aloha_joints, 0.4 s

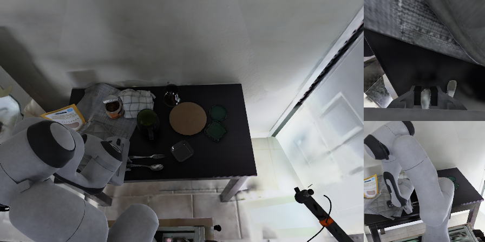R joints 56 32 -32 -152 -24 165 9, 338 75 19, -3 -44 -90, 100 -7 0, 13. Camera 1 -162 1105, 46 0 -89, 0 -100 0
[0.980, 0.564, -0.562, -2.648, -0.424, 2.880, 0.160, 0.17]

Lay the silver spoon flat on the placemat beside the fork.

[0.980, 0.555, -0.564, -2.654, -0.424, 2.880, 0.160, 0.13]
